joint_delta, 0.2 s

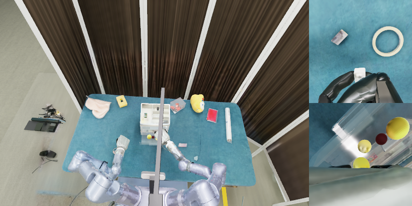R joints 33 -111 34 -79 -84 34 -83, 448 -23 101, 38 5 -92, 54 80 26, 33, tips -6 97 112, -20 126 137, -23 80 86, -37 79 75, -49 78 59. L joints -34 -94 -11 -108 34 80 89, 347 258 63, -2 1 -100, 97 -24 -2, 12, tips 21 94 104, 44 111 130, 40 80 83, 47 80 63, 64 78 56. Camera -137 0 1352, 57 4 -82, 9 -100 2

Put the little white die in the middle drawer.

R490508507465533492457507t500500500i500500500l500500500 L498621553457603404450490t500500500
